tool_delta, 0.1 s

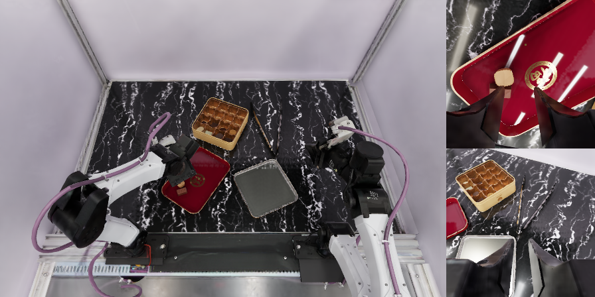R 263 691 432, -41 25 88, 91 0 42, 22. L -142 879 414, -7 91 41, 87 -14 48, 39. Camera 938, 0 86 52, 100 0 0

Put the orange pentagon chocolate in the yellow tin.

R500500500500500500499 L505493504503504497501
